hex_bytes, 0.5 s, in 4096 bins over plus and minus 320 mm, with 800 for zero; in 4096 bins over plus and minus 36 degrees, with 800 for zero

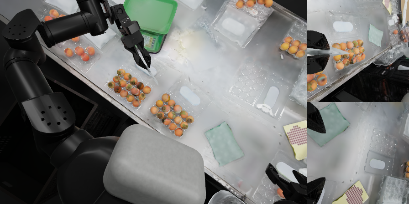R 509 765 -113, 14 82 56, 96 1 -27, 92. L -31 779 318, 44 63 -64, -83 0 -56, 9. Camera 1002, 0 98 19, 100 0 0

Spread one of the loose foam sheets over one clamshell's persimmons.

8008008008008008000007FE8038017FD7FF803FFF
